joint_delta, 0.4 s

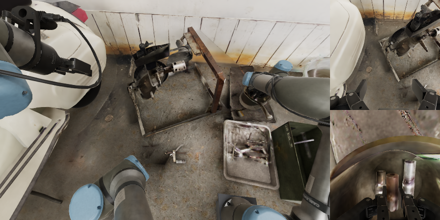R joints -100 -147 -74 -50 95 4, 721 -524 62, 2 6 -100, -25 -97 -7, 25. L joints -46 -53 -110 -85 72 41, 372 340 617, 49 2 -87, 0 -100 -2, 88. Camera 73 0 939, 49 10 -87, 11 -99 -5

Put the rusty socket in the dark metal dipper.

R500497501502500500513
